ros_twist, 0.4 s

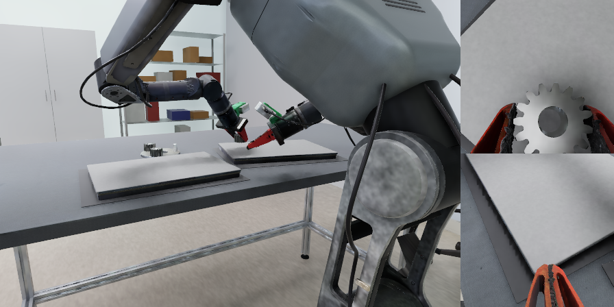R 154 10 88, 44 75 -49, 86 -51 0, 0. L 376 -84 65, 25 -62 -75, -94 -33 -4, 42. Camera -509 451 254, 85 -48 -23, -49 -87 0

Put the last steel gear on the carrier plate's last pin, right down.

right_twist: {linear: {x: 0.000, y: 0.000, z: 0.000}, angular: {x: 0.00, y: 0.00, z: 0.00}}
right_gripper: {position: 0.000}
left_twist: {linear: {x: 0.018, y: 0.027, z: 0.039}, angular: {x: -0.02, y: -0.06, z: -0.03}}
left_gripper: {position: 0.028}
